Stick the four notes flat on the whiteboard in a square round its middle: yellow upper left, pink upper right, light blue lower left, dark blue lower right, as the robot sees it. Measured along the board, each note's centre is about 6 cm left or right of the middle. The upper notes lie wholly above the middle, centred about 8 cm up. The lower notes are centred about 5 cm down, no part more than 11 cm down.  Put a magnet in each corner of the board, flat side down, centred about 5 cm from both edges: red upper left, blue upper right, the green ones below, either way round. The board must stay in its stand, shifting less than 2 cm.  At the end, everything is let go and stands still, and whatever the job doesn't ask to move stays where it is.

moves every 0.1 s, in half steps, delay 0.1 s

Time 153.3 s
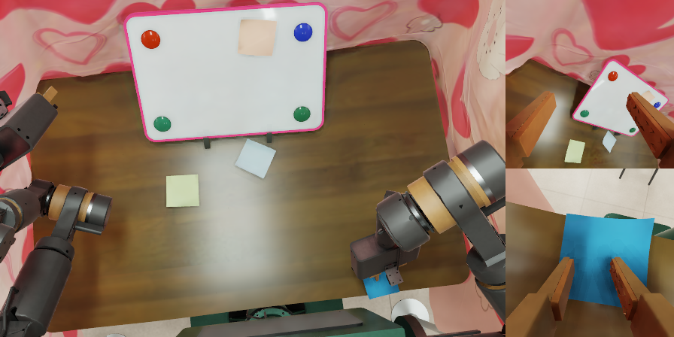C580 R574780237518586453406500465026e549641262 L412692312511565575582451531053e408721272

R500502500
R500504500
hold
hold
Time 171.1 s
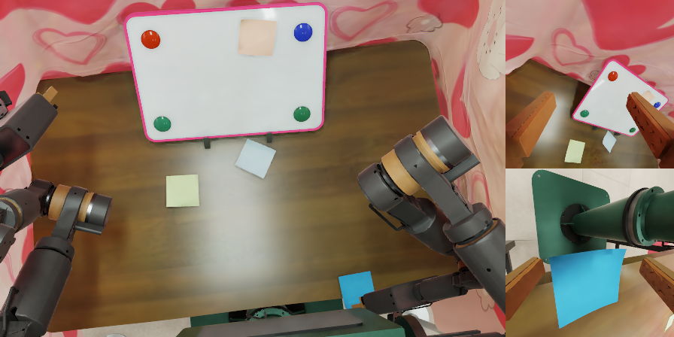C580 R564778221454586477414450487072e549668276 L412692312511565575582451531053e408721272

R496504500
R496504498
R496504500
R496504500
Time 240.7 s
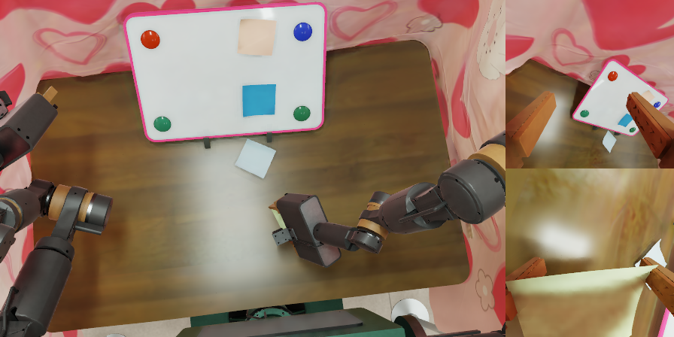C580 R511767270453586521474463589070e564631269 L412692312511565575582451531053e408721272

R453478577483574524490e501506506
R459478574481572524490e501506506
R464476570479570524490e503504506
R468478565479568526490e503504506
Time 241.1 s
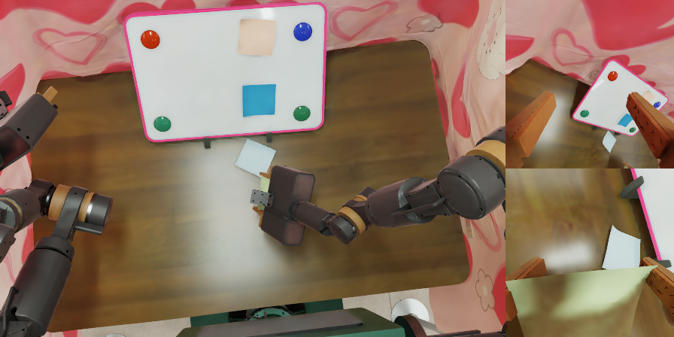C580 R501762287454581536533478592070e564632271 L412692312511565575582451531053e408721272

R475478564481568526490e501506506
R479480556479564524490e501506506
R484484551479562524490e501504506
R489486545481558524490e501506506
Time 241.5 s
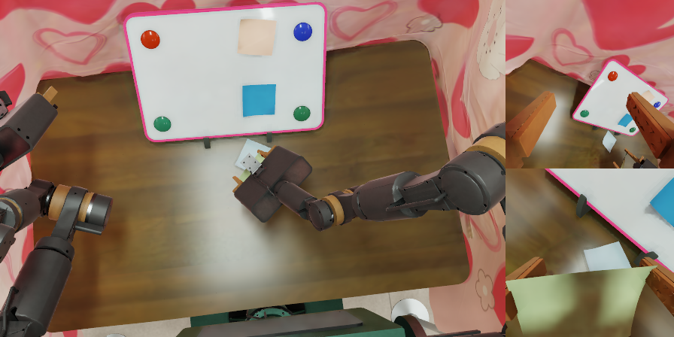C580 R496758299459579545576502565069e565633272 L412692312511565575582451531053e408721272

R492488537481552522490e503504506
R494488532484546520490e502502504
R497492528486540518490e502502504
R497494522488534515490e502504504
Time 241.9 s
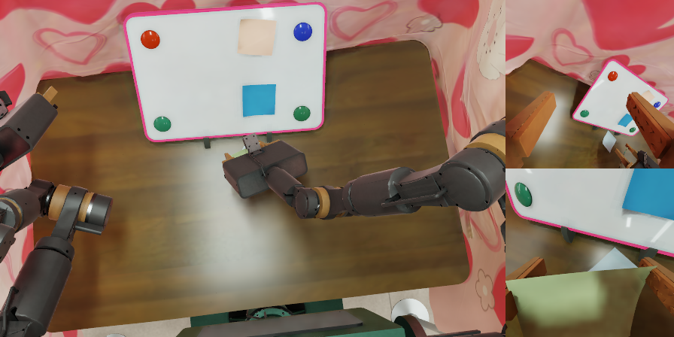C580 R494755306463579549592523532069e565634273 L412692312511565575582451531053e408721272

R500494518491528511490e502502502
R501498512493518507490e502502502
R501500506496510504490e502500502
Re500500500
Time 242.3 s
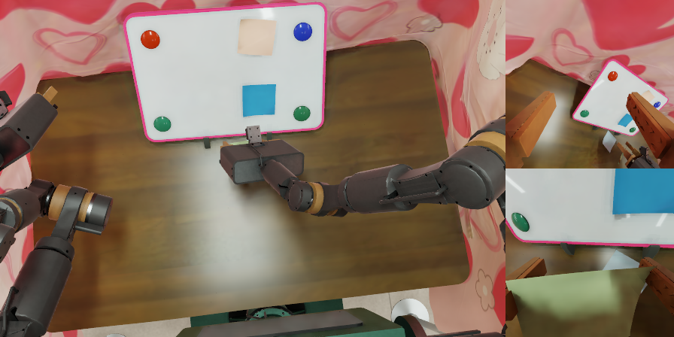C580 R494754308466580549594530517069e565634273 L412692312511565575582451531053e408721272

hold
R504500502
R504500502
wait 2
R497498508500504504490e500502502
R483488522497518512490e500506504
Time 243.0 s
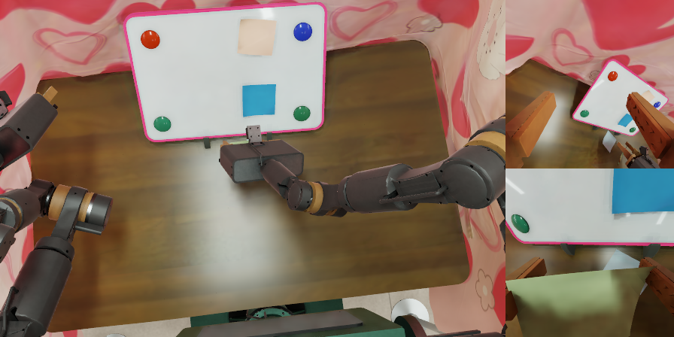C580 R493754309465580549594532514069e565635274 L412692312511565575582451531053e408721272

R471476541494534521490e497510508
R459466556490548531490e497514510
R454458569485560541490e495518511
R451452577480572550490e494522513
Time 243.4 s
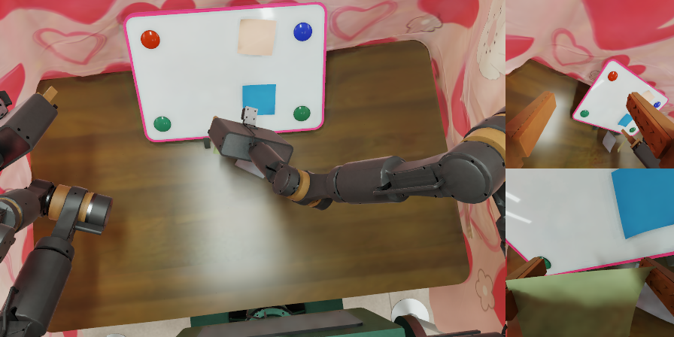C580 R486747321467576556582552478069e565638276 L412692312511565575582451531053e408721272

R458448582475582556490e494526515
R465452580469588559490e494526515
R471458575463592562490e492530515
R478464566460594566490e494530515
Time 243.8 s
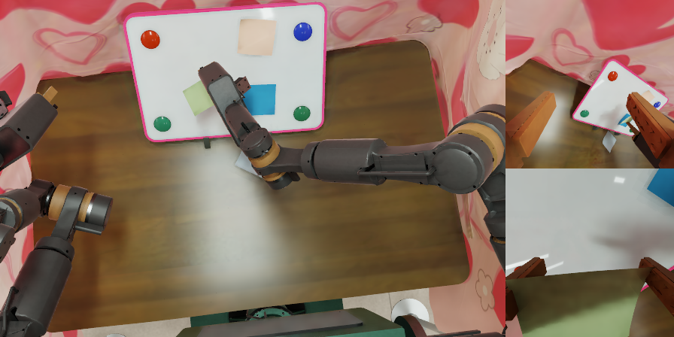C580 R478737339472576559519564426069e563643279 L412692312511565575582451531053e408721272

R486474555454596565490e494530515
R489482545450594563490e492530513
R490490533449588559490e495530511
R491496523450580553490e495528511
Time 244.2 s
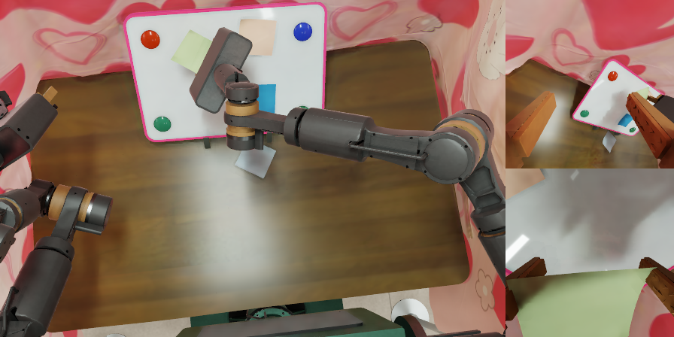C580 R476733349473583548437522426069e562650282 L412692312511565575582451531053e408721272

R492498517452574547490e497526510
R491498511457562539490e497522510
R489500507464550532490e499518508
R493498505473536523490e500512504
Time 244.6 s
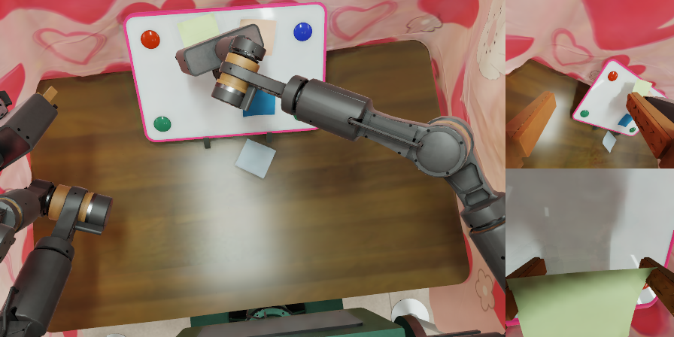C580 R474732351466588534409478465070e561654284 L412692312511565575582451531053e408721272

R496500502484518514490e500504502
R500500502495506506490e502502500
hold
hold
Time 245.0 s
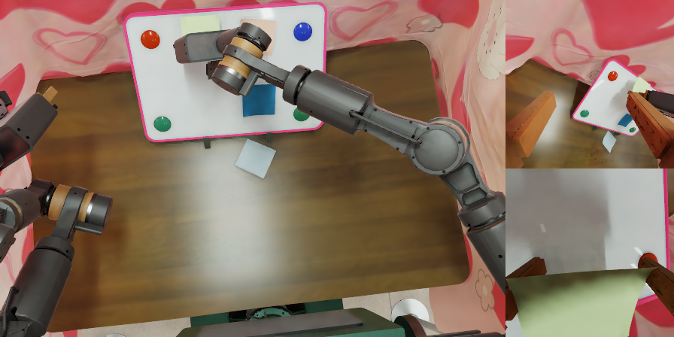C580 R473732351462588530408469475070e561656284 L412692312511565575582451531053e408721272

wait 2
R500502502
R500504504
R500504504
R498504502
R498504502e485500490
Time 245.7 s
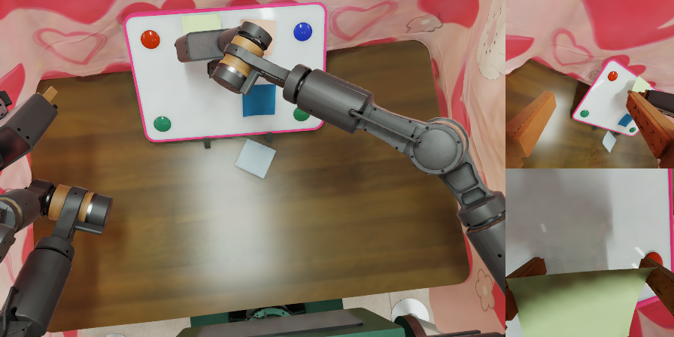C580 R473733352463588531408470475070e560656284 L412692312511565575582451531053e408721272

R500504504e483500488
R501504506
R500504504
hold
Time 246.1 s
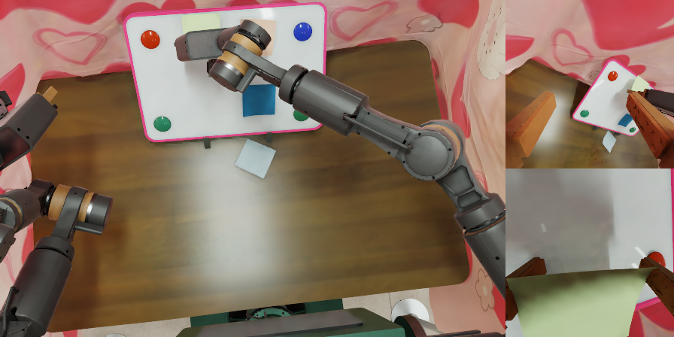C580 R473734352463588531408470475070e559657283 L412692312511565575582451531053e408721272

R500502502
R500504504
R500504504
R500504504
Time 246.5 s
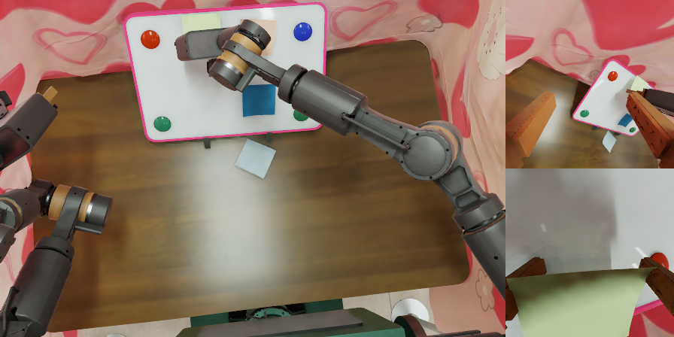C580 R473735353463588531408470475070e558658283 L412692312511565575582451531053e408721272

hold
hold
R500502502e489502493
Re487504492
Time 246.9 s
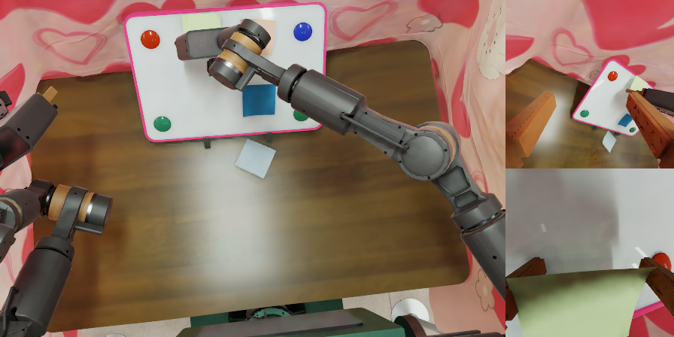C580 R473735353463588530408469475070e558658283 L412692312511565575582451531053e408721272

R500502504
R500502502
hold
hold
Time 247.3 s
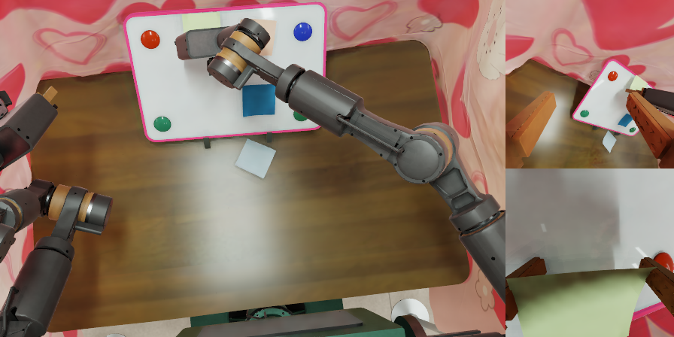C580 R473735354463588531408470475070e557658282 L412692312511565575582451531053e408721272

hold
hold
hold
hold
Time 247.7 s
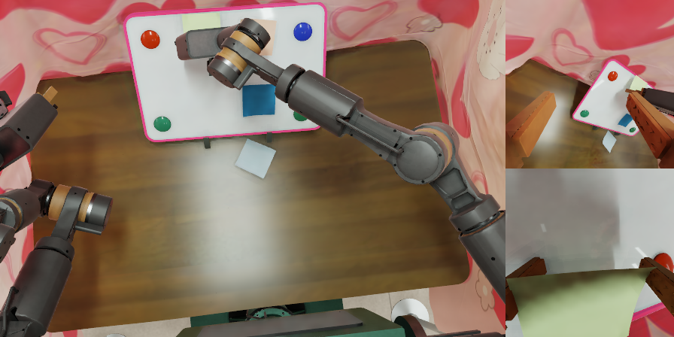C580 R473735354463588531408470475070e557658282 L412692312511565575582451531053e408721272

hold
hold
R500500500500500500514
hold
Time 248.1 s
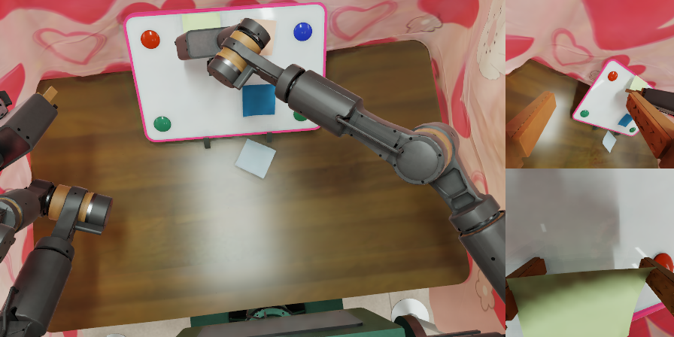C580 R473735354463588531408470475070e557658282 L412692312511565575582451531053e408721272

hold
hold
hold
hold
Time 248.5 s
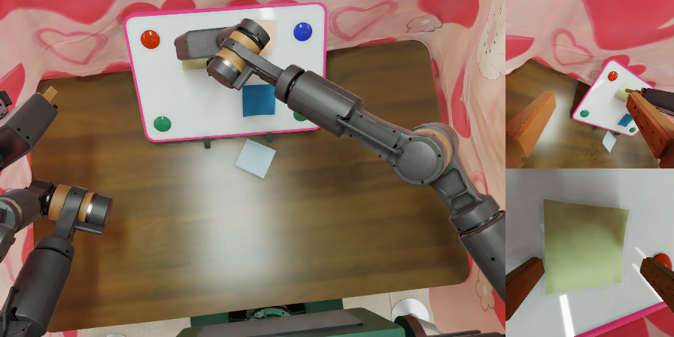C580 R473735354463588531408470475072e557658282 L412692312511565575582451531053e408721272

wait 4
R501494494
R501486490
R503460474
R505436460
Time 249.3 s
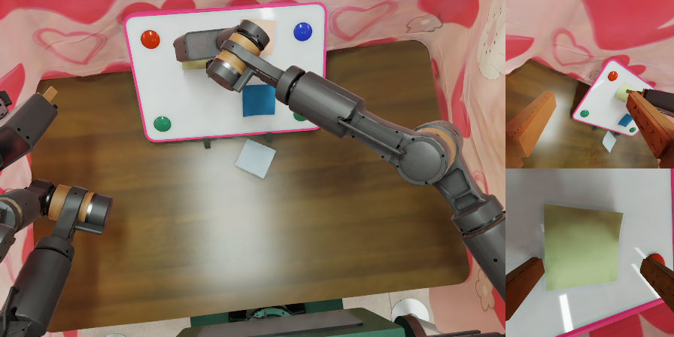C580 R473732350463588530408470475072e558654281 L412692312511565575582451531053e408721272

R505458478
R502488496
hold
hold
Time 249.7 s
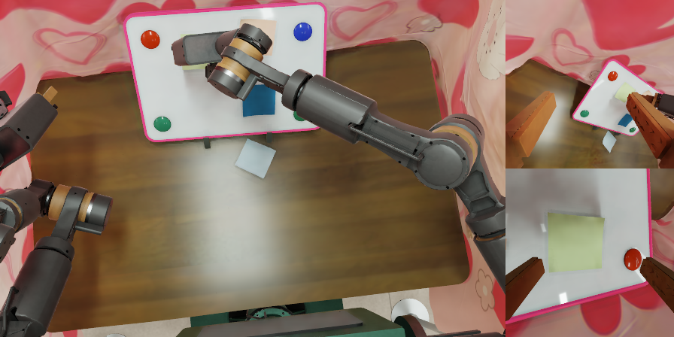C580 R473726347463588531408470475072e560648280 L412692312511565575582451531053e408721272

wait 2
R500506498500502498500e498502500
R504522496501504492500e490510499
R509540493504506486500e482518496
R511552489506510483500e477524493
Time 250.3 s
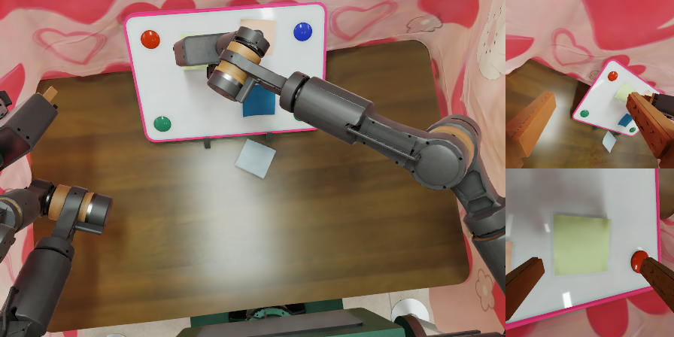C580 R475730347469589533406475478072e558650279 L412692312511565575582451531053e408721272

R512556487510512479500e473530493
R506554487514512480500e469534490
R500548486518512482500e467536488
R492540485520510486500e469534486
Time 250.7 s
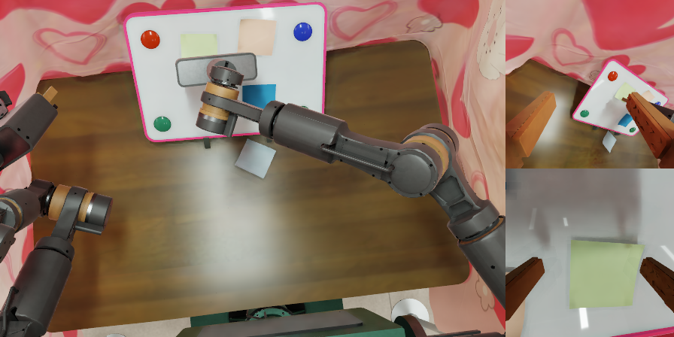C580 R477741345486588546401492487072e552657277 L412692312511565575582451531053e408721272

R488528484519508490500e471530487
R483518486517506494500e477526487
R483512488512504497500e481520490
R489506493508502499500e491510493
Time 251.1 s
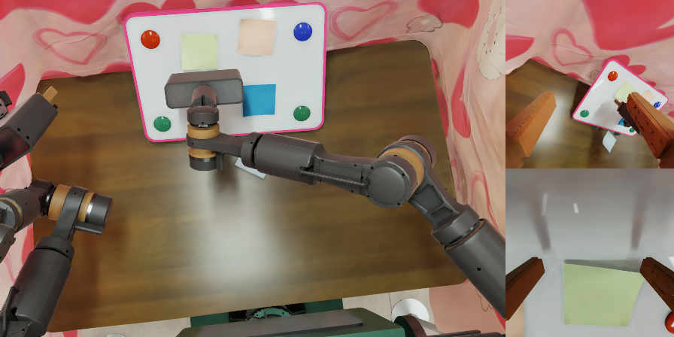C580 R474746343493582557400498491072e547662275 L412692312511565575582451531053e408721272

R494502495e496504498
hold
hold
hold
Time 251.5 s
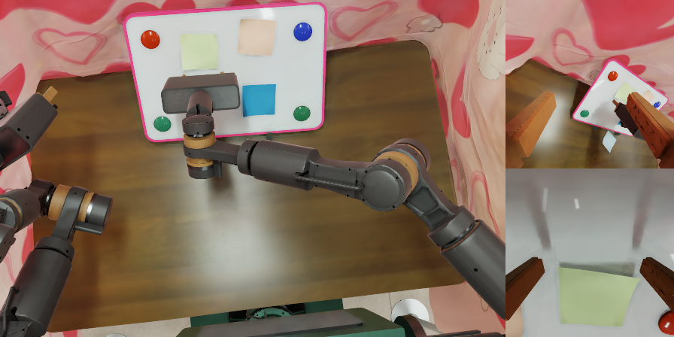C580 R473746342494581558400499491072e546663274 L412692312511565575582451531053e408721272

hold
R500502502500500500471
R500504504500500502471
R498506502500500502480
R500504504500502500491
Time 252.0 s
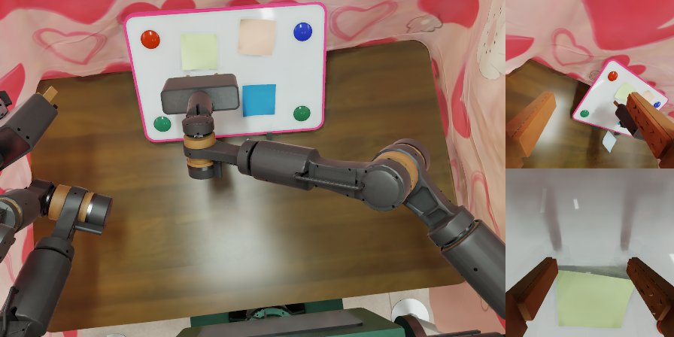C580 R473747342493581558400498491047e546664274 L412692312511565575582451531053e408721272

R498506502
R500504504
R500502502
R500502504
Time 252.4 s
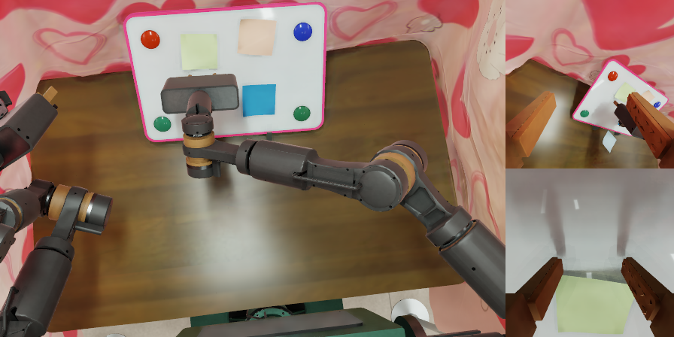C580 R473748343494581558400498492043e546665274 L412692312511565575582451531053e408721272

R500504504
R500504504
R500504504
R500504504
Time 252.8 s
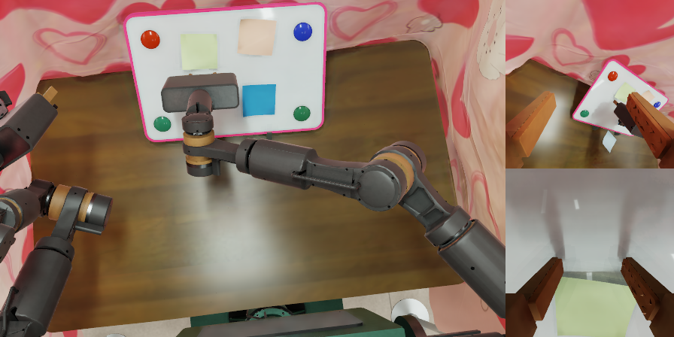C580 R473749344494581558400498492043e546666274 L412692312511565575582451531053e408721272

hold
R500502502
hold
R500502502
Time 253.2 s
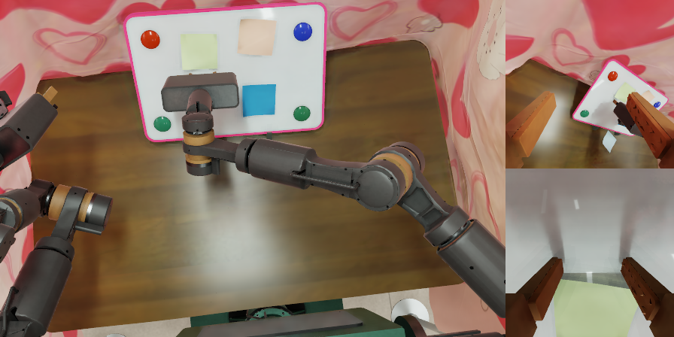C580 R473749344494581558400498492043e545667275 L412692312511565575582451531053e408721272

R500502504
hold
R500502502
hold
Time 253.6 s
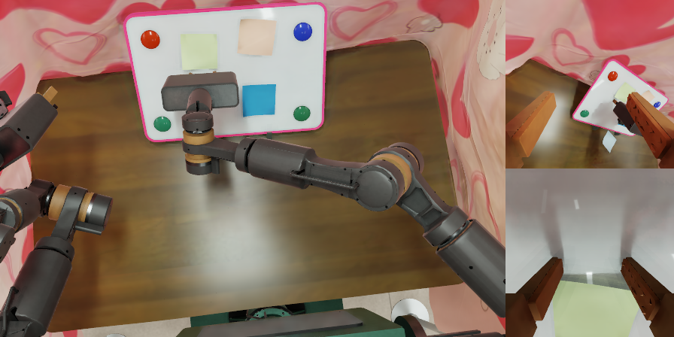C580 R473749344494581558400498492043e545667275 L412692312511565575582451531053e408721272

hold
R500502502
hold
R500502502
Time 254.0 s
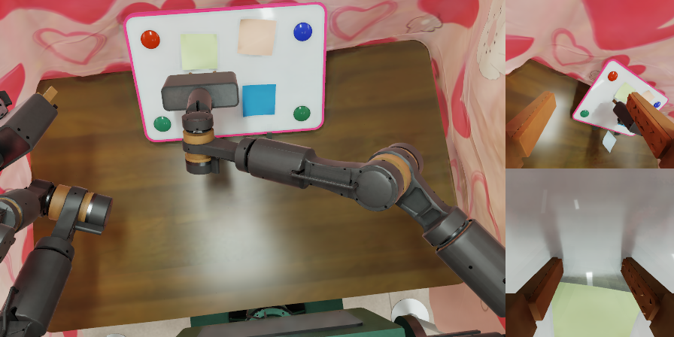C580 R473750345494581558400498492043e545668275 L412692312511565575582451531053e408721272

hold
R500502502
hold
R500500500
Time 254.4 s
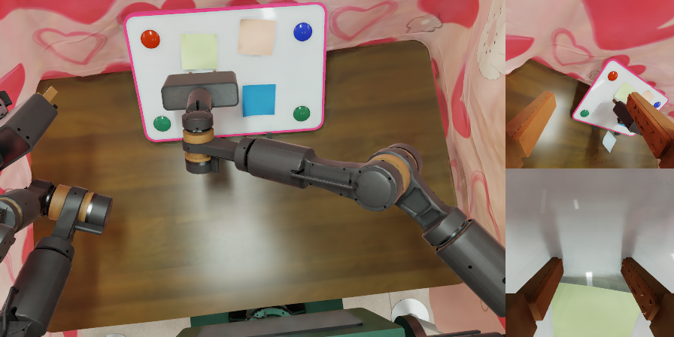C580 R473750345494581558400498492043e545668274 L412692312511565575582451531053e408721272

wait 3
R500496504
R499490508
R501488512
R500488514
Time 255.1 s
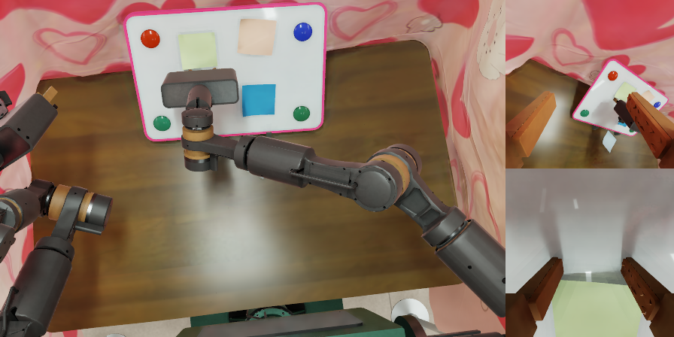C580 R473748347494581559400498492043e545668274 L412692312511565575582451531053e408721272

R501488512
R501490510
R501490510
R501490510
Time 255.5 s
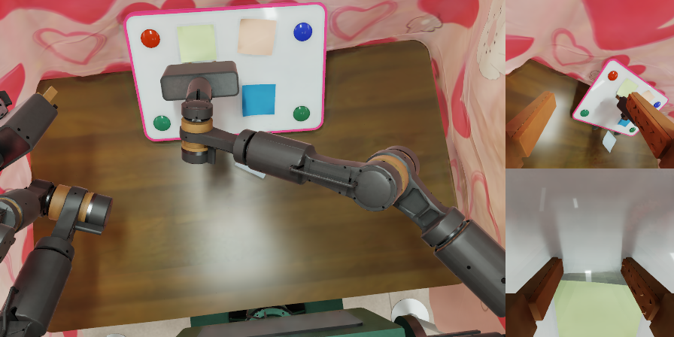C580 R473746349494581559400498492043e545668274 L412692312511565575582451531053e408721272

R502490500
R501488488
R503476474500500500529
R504466464500500500529
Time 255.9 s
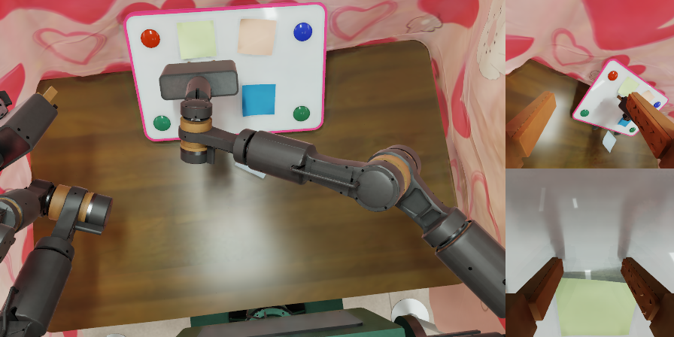C580 R472742346493581558400498491052e545665274 L412692312511565575582451531053e408721272

R502478480500500500520
R500494496500500500508
hold
hold
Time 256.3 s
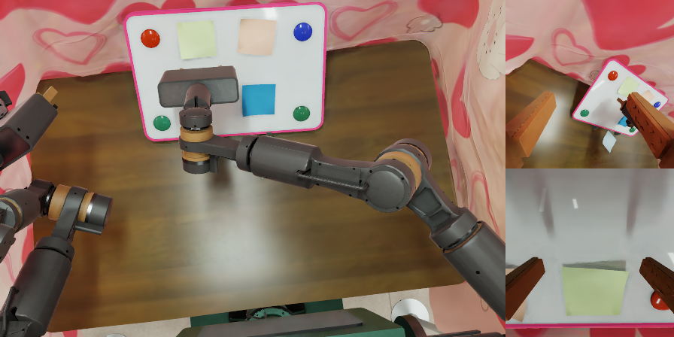C580 R473740343493581558400498491072e547660274 L412692312511565575582451531053e408721272

hold
R500498502502498498500e500500500
R499494508509492495500e502498500
R498488516515486490500e504494500
R498484520522478484500e504492500
R494480519526470481500e508488503
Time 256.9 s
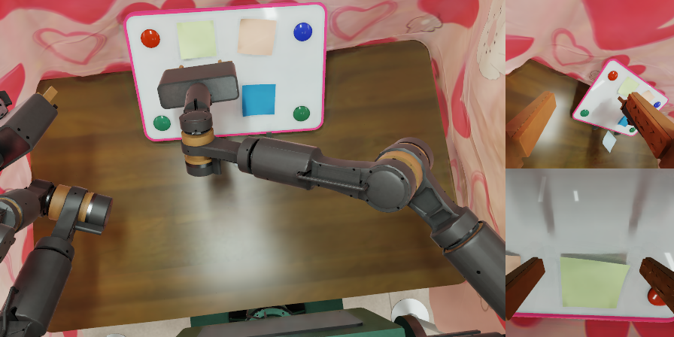C580 R472737346492575566402506481072e547660274 L412692312511565575582451531053e408721272

R492478517529464477500e510486503
R486480513531458471500e512486503
R483486504534454468500e512488503
R483494494532450465500e512484503
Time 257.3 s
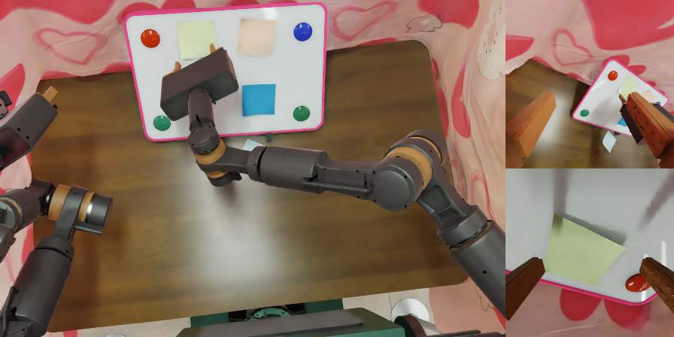C580 R469733349483559579416533457072e549657275 L412692312511565575582451531053e408721272

R484504482530446463500e514482504
R488516468529444461500e514482504
R495530457525446459500e514482504
R502542450521446458500e514484504
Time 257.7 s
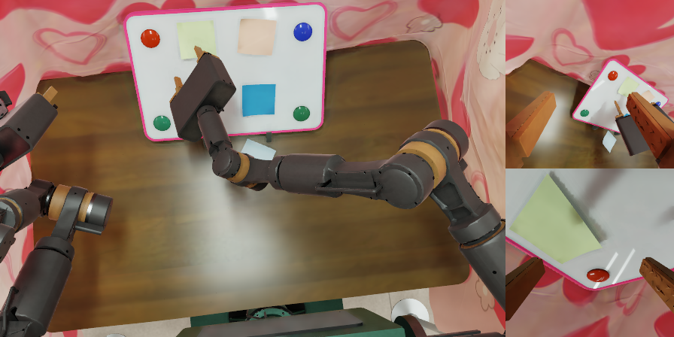C580 R466736342465549580454565439072e552653275 L412692312511565575582451531053e408721272

R513554441517446458500e514484502
R523560436515448459500e514484502
R534564435512452463500e512486501
R544564437508458465500e512486501
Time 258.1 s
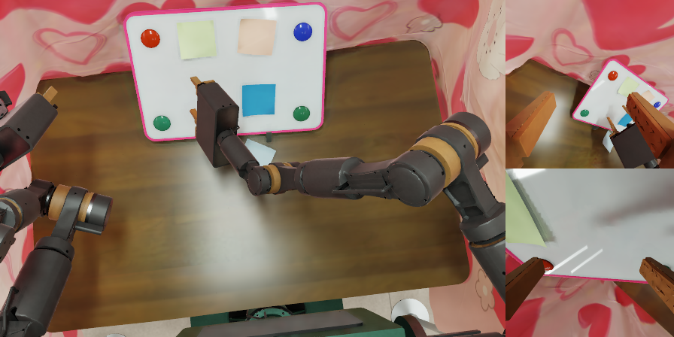C580 R470749328450554568502579439072e555650276 L412692312511565575582451531053e408721272

R547560439504462466500e512486501
R548552447503468472500e510488501
R543540457503476478500e508492501
R534530468500482484500e506494501
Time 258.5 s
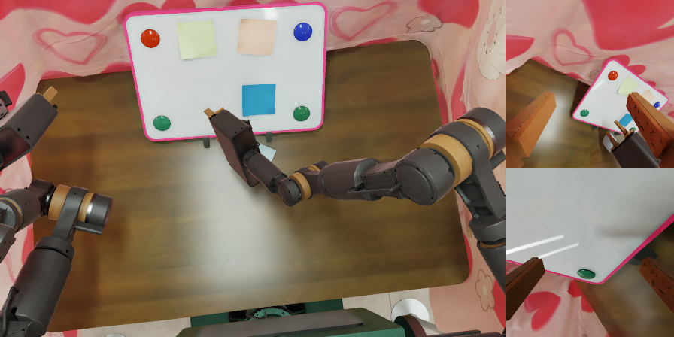C580 R480760317448563557533577445072e557648276 L412692312511565575582451531053e408721272

R518518482499490492500e504496500
R507506493e500500500
hold
hold
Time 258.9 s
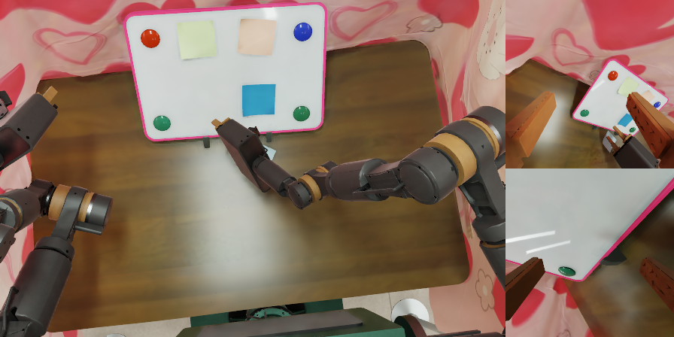C580 R482763314448565555538575447072e557647276 L412692312511565575582451531053e408721272

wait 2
R500500500502498498500e498500498
R496496502506494499500e498500498
R490492501508488497500e496500498
R486492502513482495500e495498493
